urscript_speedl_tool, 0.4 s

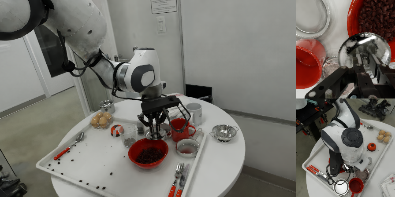R -38 470 676, -2 100 0, -96 -2 -28, 15. Camera 576, -6 43 90, 99 14 0

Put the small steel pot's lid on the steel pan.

speedl(in_tool([0.104, -0.098, 0.018, 0.00, 0.00, 0.00]), a=5)
rq_move(255)
